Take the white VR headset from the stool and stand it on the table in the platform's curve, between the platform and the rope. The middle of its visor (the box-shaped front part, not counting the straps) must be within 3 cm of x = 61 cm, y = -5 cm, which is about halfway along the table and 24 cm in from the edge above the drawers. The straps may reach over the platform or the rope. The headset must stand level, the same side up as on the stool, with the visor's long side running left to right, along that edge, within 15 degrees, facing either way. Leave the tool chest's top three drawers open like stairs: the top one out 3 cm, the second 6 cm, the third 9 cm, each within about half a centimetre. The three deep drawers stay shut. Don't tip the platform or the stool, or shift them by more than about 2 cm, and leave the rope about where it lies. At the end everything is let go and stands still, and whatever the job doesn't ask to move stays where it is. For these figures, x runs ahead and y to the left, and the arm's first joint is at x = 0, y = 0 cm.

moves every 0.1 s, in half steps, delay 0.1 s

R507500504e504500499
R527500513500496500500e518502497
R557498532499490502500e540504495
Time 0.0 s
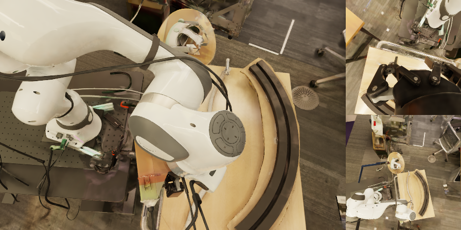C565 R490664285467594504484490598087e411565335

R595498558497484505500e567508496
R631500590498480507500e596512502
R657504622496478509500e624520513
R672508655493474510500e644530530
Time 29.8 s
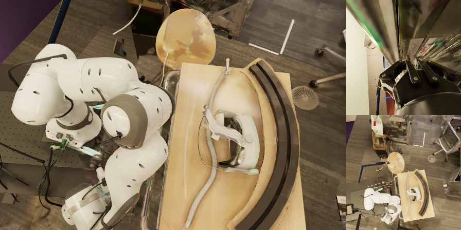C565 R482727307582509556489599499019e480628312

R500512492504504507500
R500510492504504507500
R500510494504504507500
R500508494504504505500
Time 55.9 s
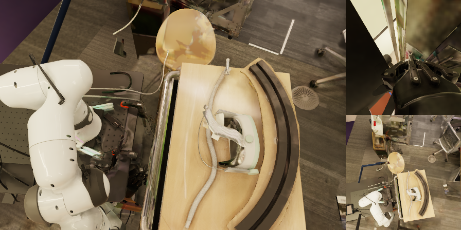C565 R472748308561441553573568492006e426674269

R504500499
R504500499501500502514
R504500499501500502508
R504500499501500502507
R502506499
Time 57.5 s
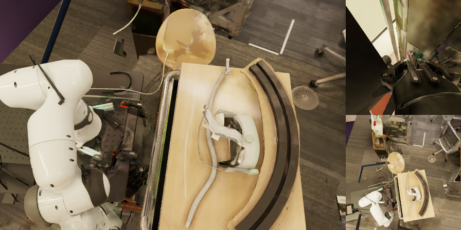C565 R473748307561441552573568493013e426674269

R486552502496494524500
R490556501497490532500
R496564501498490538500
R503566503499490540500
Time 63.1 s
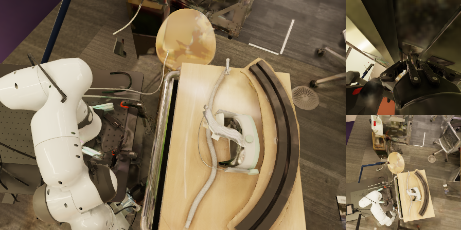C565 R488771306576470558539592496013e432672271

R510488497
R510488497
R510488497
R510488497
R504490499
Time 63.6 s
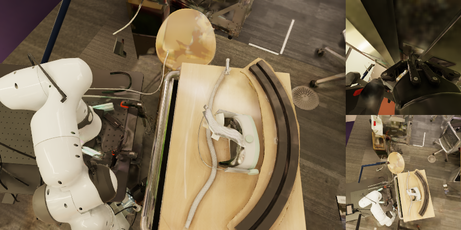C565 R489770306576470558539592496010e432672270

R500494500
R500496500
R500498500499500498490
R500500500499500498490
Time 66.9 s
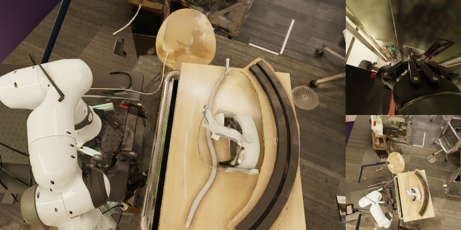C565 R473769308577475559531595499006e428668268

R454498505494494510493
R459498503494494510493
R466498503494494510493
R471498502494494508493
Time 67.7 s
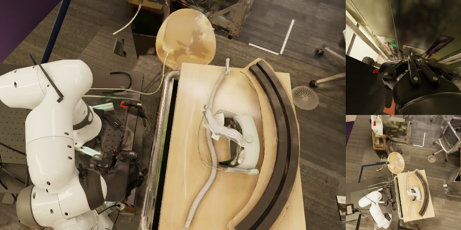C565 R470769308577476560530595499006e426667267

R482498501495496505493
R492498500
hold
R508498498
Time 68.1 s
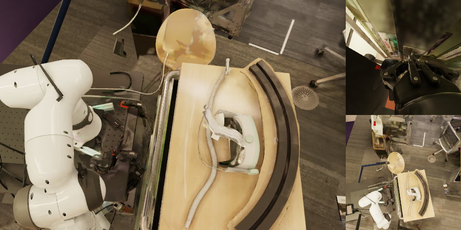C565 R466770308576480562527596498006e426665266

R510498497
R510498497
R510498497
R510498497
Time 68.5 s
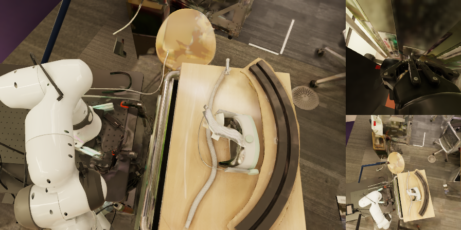C565 R466770308576481563526596497006e427664266

R510498497
R510498497
R510498497
R503500497
R498500499
R498500499499504498514
R498500499499504498511
R498500499501502498510
R496508499
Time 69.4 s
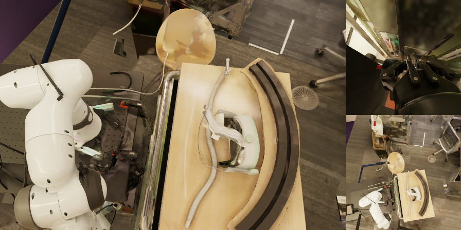C565 R466768308576479562528596497016e427664266

R494512500
R494512500
R494512500
R494512500
R494512500
R494512500
R494510500
R496510501
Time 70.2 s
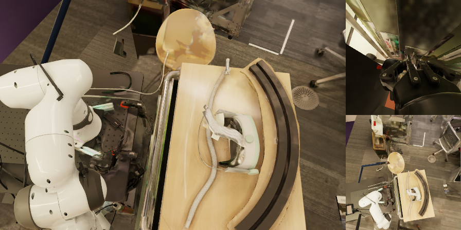C565 R466768308576480562528596497016e426664266

R488514503
R482518503
R475520492501500502507
R470520481500500500507
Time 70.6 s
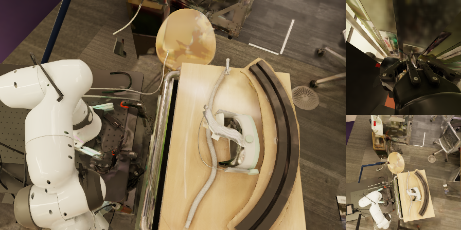C565 R464771308576480561527596497017e425666267

R476512480500498500506
R477504477502498499521e468508497
R478496479503496497521e469504494
R478494481503496497521
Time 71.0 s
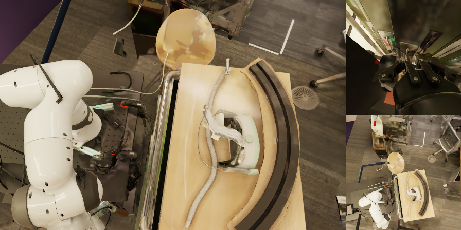C565 R461774305577482561526597496027e422668266

R483492484503496497514
R486492487503496497505
R489492491503496497500
R487492491503496497500
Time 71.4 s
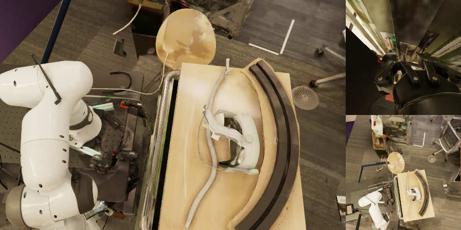C565 R458774302578482560526597495044e419668266

R485492492503496497500e477502498
R486490496503496497500e479502498
R491490498503496497500
R498490501
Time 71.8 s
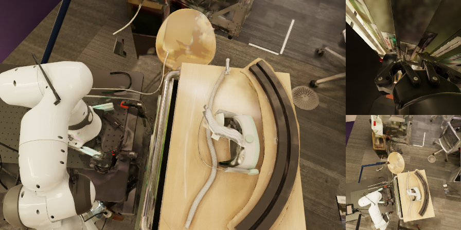C565 R456774300577482561526597496044e417669266

R503490503503496495500
R505490505503496495500
R505490505503496497500
R503492503
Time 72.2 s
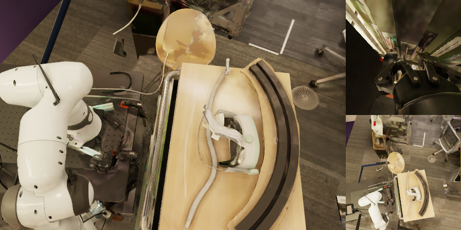C565 R456774300577482561526596496044e416669266

R500494500
R498496499
R498496499
hold
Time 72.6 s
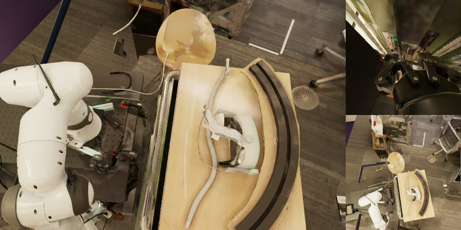C565 R456773301576480562527596497044e416669266

hold
hold
hold
hold
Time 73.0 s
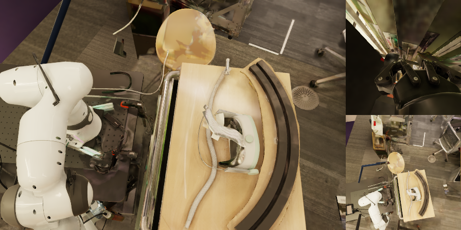C565 R456773300576480561527596498044e416669266

hold
hold
hold
hold
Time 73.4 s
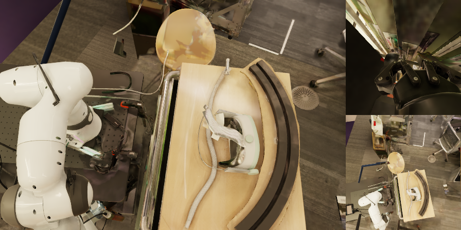C565 R456773300576480561527596498044e416669266

hold
hold
hold
hold
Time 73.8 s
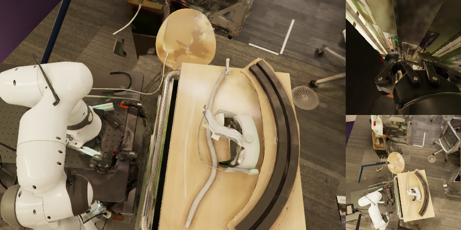C565 R456773300576480561527596498044e416669266

hold
hold
hold
hold
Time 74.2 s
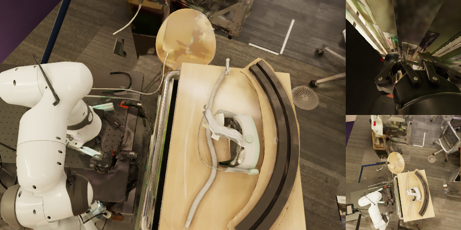C565 R456773300576480561527596498044e416669266

done
